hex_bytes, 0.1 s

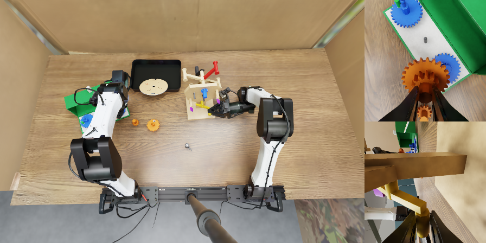R 124 829 337, -97 23 -8, 23 97 2, 15. L -316 769 321, -48 87 9, 20 1 98, 16. Camera 893, -1 94 33, 100 1 0

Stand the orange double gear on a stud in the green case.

800800800800800800FFF86180184584E768765FA2
